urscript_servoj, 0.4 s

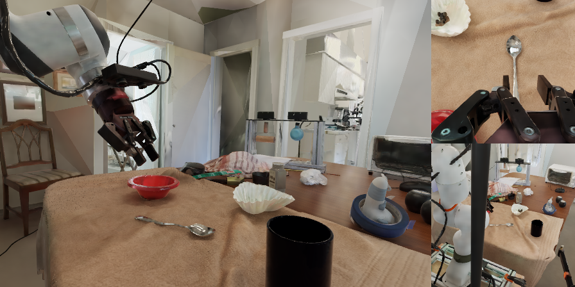R joints 10 -8 18 -155 -55 133 -44, 401 80 155, 33 -53 -78, -89 -45 -7, 41. Camera 181 -386 239, 67 74 -9, 74 -67 4
servoj([0.1755, -0.1463, 0.3166, -2.6982, -0.9555, 2.3201, -0.7683])
rq_move(136)

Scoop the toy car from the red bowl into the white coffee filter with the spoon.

halt
